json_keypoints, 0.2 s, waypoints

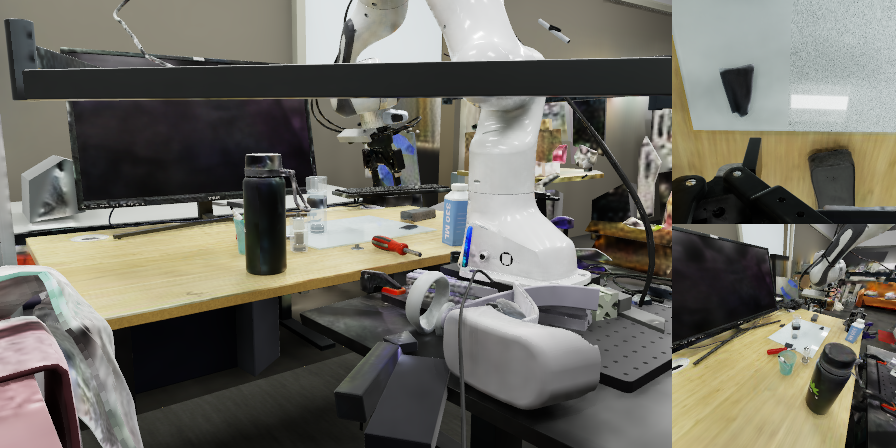R 567 -241 122, -1 -21 -98, 100 -2 -1, 87. Camera -585 776 286, 80 -58 -18, -59 -81 0
{"arm": {"points": [568.3, -216.1, 239.7, 513.5, -240.1, 122.7, 620.4, -241.8, 121.9]}}

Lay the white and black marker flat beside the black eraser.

{"arm": {"points": [550.5, -178.3, 261.4, 496.0, -191.1, 142.5, 602.6, -200.2, 142.8]}}
